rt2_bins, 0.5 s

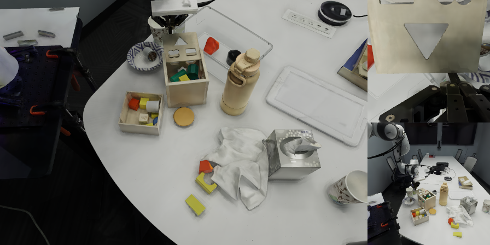R 523 211 133, -2 2 -100, -100 -8 2, 0. Camera 538 -476 745, 2 45 -89, 100 -5 0

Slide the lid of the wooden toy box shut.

0 131 93 128 128 128 128 255
